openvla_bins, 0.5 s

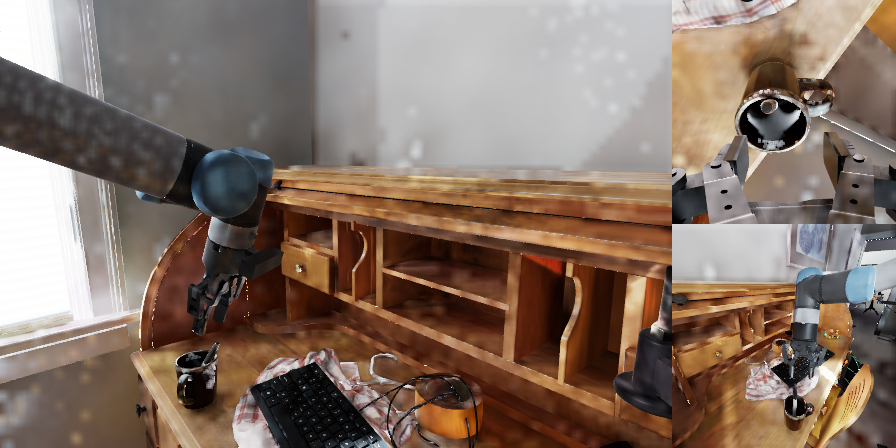R -220 166 742, -31 91 29, -36 17 -92, 46. Camera 457, -2 -99 -17

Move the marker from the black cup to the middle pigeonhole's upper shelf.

129 132 131 129 126 131 139
